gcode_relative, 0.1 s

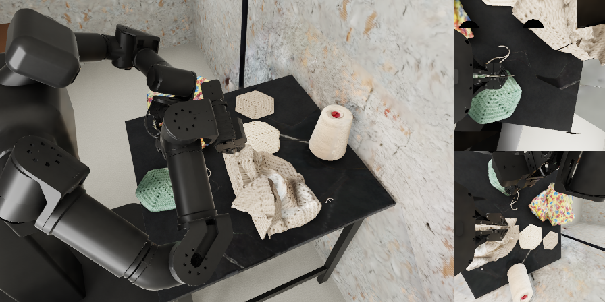R 445 -70 183, 26 39 -88, 96 -19 20, 9. L 297 -14 23, 8 -29 -95, -96 -27 0, 3. Camera 194 -668 924, 23 61 -76, 93 -36 0

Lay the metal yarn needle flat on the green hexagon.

T1 G91 G1 X0.0 Y0.0 Z0.0 A0.0 B0.0 C0.0 S0.0
T2 G91 G1 X-8.6 Y1.9 Z1.3 A0.1 B-0.2 C-0.1 S0.0
